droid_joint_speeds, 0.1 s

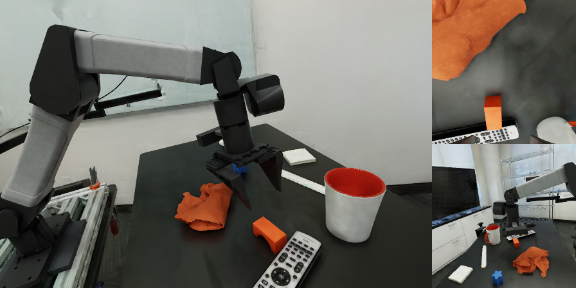R joints -12 131 116 -69 6 -114, 466 -156 89, 8 -12 -99, 98 21 5, 74. Camera 310 -451 354, 24 88 -40, 94 -32 -15

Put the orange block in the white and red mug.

[0.00, -0.01, 0.00, 0.00, -0.01, 0.03, 0.01]
